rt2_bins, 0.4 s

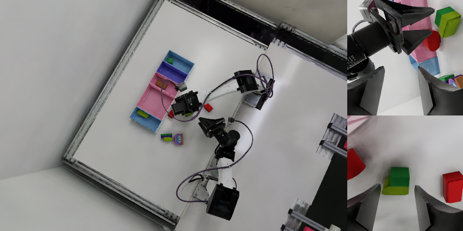R 299 -8 60, 22 -16 -96, -56 -83 1, 54. L 199 36 151, 82 -46 -35, -24 27 -93, 53. Camera 276 203 1336, 6 -10 -99, -88 -48 0

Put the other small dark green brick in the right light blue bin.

0 129 126 116 129 127 127 101 128 128 128 128 128 128 105
